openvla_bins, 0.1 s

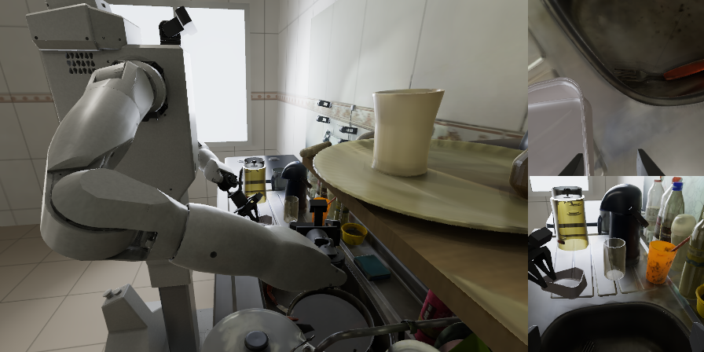R 133 138 742, -1 -26 97, 100 0 1, 89. L -39 197 1108, 56 82 9, -44 39 -81, 32. Camera 784, 0 -94 -34

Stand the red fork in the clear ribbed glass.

128 128 128 128 128 128 255 131 130 123 131 138 139 95
